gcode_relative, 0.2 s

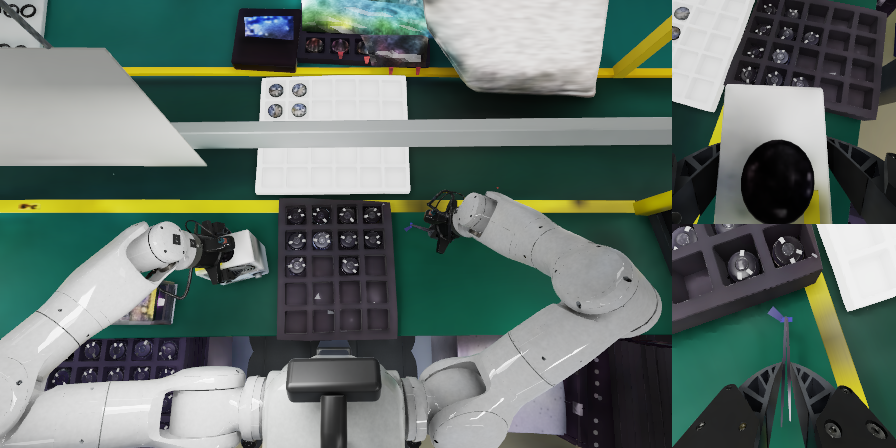R 377 -284 69, 8 23 -97, 95 -31 1, 9. L 293 252 174, 9 -35 -93, -97 -25 0, 88. Camera 154 -1 1113, 23 0 -97, 0 -100 0

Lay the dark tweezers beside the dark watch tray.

T1 G91 G1 X-10.6 Y6.3 Z2.6 A0.0 B0.0 C0.0 S0.0
T2 G91 G1 X0.0 Y0.0 Z0.0 A0.0 B0.0 C0.0 S46.4
